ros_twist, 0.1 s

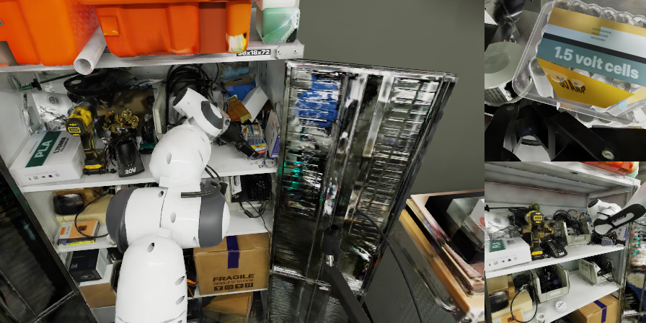R 770 -227 348, 21 -66 -73, -95 -30 0, 77. Camera -164 -149 1011, 79 -3 -61, -5 -100 0

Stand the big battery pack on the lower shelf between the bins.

twist: {linear: {x: -0.023, y: 0.014, z: 0.034}, angular: {x: -0.15, y: 0.06, z: 0.29}}
gripper: {position: 0.041}
